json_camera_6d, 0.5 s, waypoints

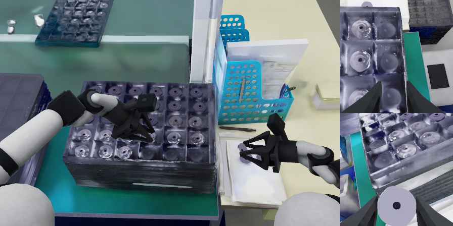R 206 98 884, -88 0 48, 38 -60 70, 39. L -54 57 855, 69 53 49, -14 76 -64, 26. Camera 949, -1 -64 -77
{"right": {"position": [0.206, 0.098, 0.884], "rotation": [-0.291, -0.800, -0.524, 0.383, -0.600, 0.703], "gripper": 0.039}, "left": {"position": [-0.054, 0.057, 0.855], "rotation": [0.709, -0.375, -0.598, -0.136, 0.759, -0.637], "gripper": 0.026}}

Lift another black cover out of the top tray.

{"right": {"position": [0.243, 0.150, 0.970], "rotation": [-0.741, -0.649, -0.175, 0.449, -0.672, 0.589], "gripper": 0.034}, "left": {"position": [-0.128, 0.074, 0.891], "rotation": [0.987, -0.020, -0.162, -0.078, 0.816, -0.573], "gripper": 0.027}}
